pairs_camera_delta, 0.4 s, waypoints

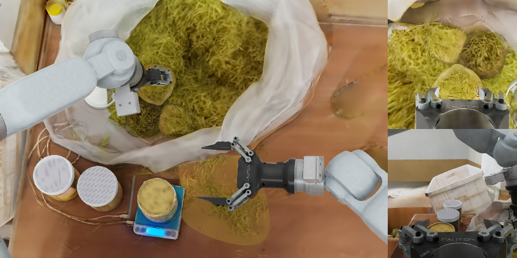R 11 87 1052, -97 -2 26, 9 -95 29, 101. L -94 -104 1268, 22 6 97, -96 20 21, 73. Camera 1250, 0 -29 -96

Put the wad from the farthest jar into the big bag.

R: position x=+3 y=-8 z=-10 rotation rx=-0.2 ry=-1.0 rz=+0.8 | L: position x=+1 y=+3 z=+11 rotation rx=+0.5 ry=+0.1 rz=-0.1 grip=-1
